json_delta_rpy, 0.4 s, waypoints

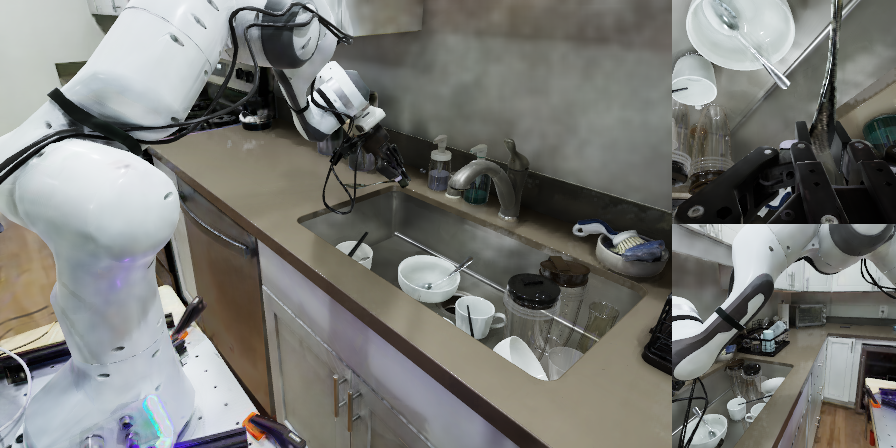R 734 233 102, 41 -46 -79, 82 56 10, 20. Camera -27 -498 526, 52 71 -47, 80 -60 -2

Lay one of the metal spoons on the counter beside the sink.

{"arm": {"position": {"x": -60.8, "y": 163.6, "z": 4.2}, "rotation": {"roll": 8.4, "pitch": 3.0, "yaw": -0.8}, "grip": 0.00}}
